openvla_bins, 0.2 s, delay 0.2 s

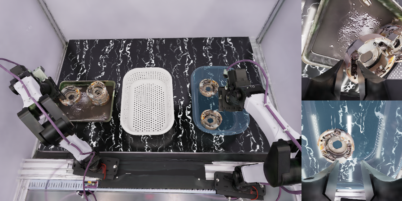R 324 34 934, 3 8 100, 100 -1 -3, 41. L -414 -11 987, 12 3 99, 82 -56 -9, 26. Camera 973, -4 -48 -88

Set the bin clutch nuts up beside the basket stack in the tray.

128 128 128 128 128 127 123 129 135 144 129 128 128 0
